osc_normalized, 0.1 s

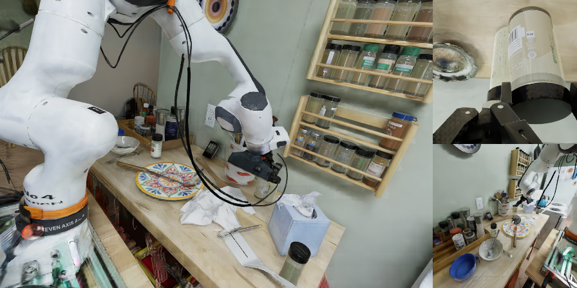R 594 -167 125, 56 3 -83, -11 99 -3, 50. Camera -86 -517 503, 69 62 -37, 71 -68 18

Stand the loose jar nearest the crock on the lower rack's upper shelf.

[-0.005, 0.001, 0.083, 0.000, 0.000, 0.000, 0.51]
